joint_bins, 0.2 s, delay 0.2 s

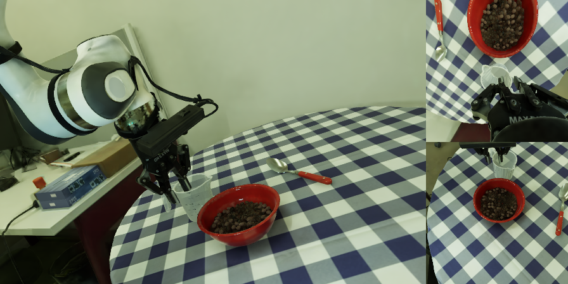R joints 6 24 2 -138 -13 168 -61, 507 86 78, 11 -2 -99, -98 15 -11, 34. Camera 149 -384 348, 70 65 -30, 56 -76 -32

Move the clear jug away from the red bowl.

128 128 128 128 128 128 128 0
